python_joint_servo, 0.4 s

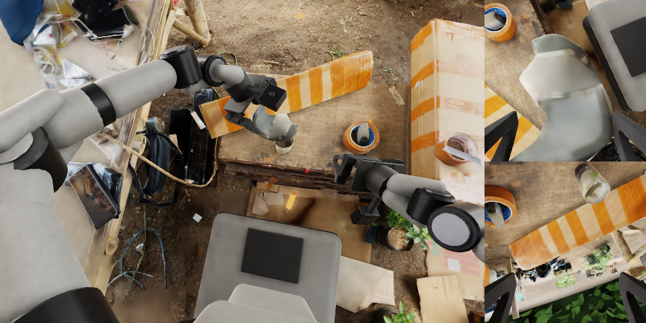R joints -70 77 -99 -127 -79 -3 -21, 348 -140 308, 53 32 -78, -13 95 30, 89. L joints -72 45 -81 -84 26 -7 -63, 422 84 318, -21 -50 -84, -92 39 0, 81. Camera 162 28 919, 23 14 -96, 19 -98 -10
right.servo_j([-1.221, 1.341, -1.727, -2.222, -1.386, -0.058, -0.361])
right.gripper.move(0.089)
left.servo_j([-1.249, 0.780, -1.418, -1.475, 0.446, -0.129, -1.100])
left.gripper.move(0.081)

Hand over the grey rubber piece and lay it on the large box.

right.servo_j([-1.272, 1.355, -1.803, -2.253, -1.683, -0.075, -0.231])
right.gripper.move(0.090)
left.servo_j([-1.224, 0.611, -1.398, -1.441, 0.349, -0.137, -1.202])
left.gripper.move(0.040)
